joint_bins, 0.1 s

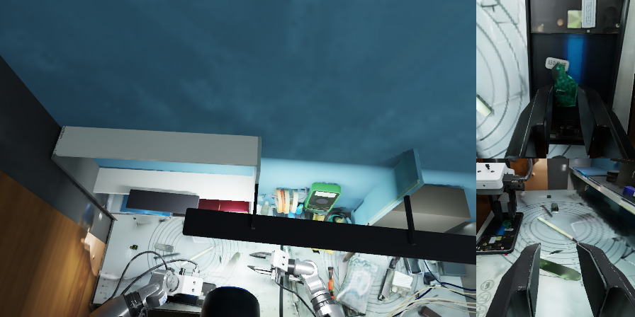R joints -22 -44 30 6 41 -14 60, 231 -39 96, 9 99 -13, 100 -9 -1, 29. L joints -10 84 -29 -46 -4 44 -52, 141 168 17, -2 -23 -97, -100 5 1, 20. Camera 30 1 1137, 47 3 -88, 8 -100 1

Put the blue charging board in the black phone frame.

128 128 128 128 128 128 128 93 127 128 128 128 128 128 127 112
